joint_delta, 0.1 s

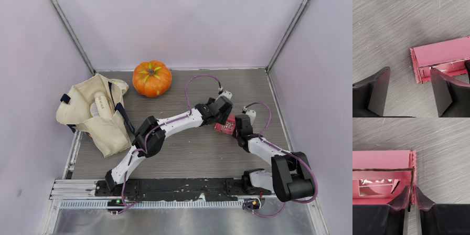R joints 10 70 22 1 21 21, 279 -306 30, 68 -25 -69, -33 -94 1, 8. L joints -59 135 117 -29 -20 -22, 342 -186 95, 62 -38 -69, -50 -86 3, 65. Camera -168 12 962, 50 1 -87, -1 -100 -2

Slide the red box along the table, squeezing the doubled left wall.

R455499488545429419498 L486557579404461446499
